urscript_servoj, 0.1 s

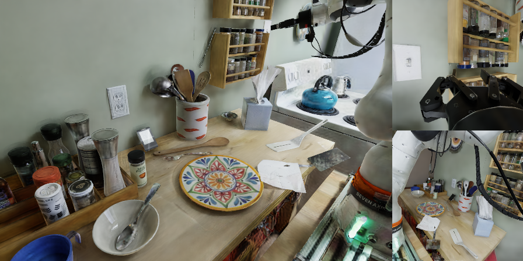R joints -34 22 -26 -86 87 98 -105, 607 -448 449, 88 38 -28, -40 92 0, 68. Camera 24 616 467, 64 -62 -46, -69 -73 3
servoj([-0.5947, 0.3913, -0.4598, -1.4968, 1.5229, 1.7191, -1.8397])
rq_move(61)

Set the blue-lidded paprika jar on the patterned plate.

servoj([-0.5511, 0.4052, -0.4420, -1.4814, 1.5320, 1.8041, -1.8164])
rq_move(59)
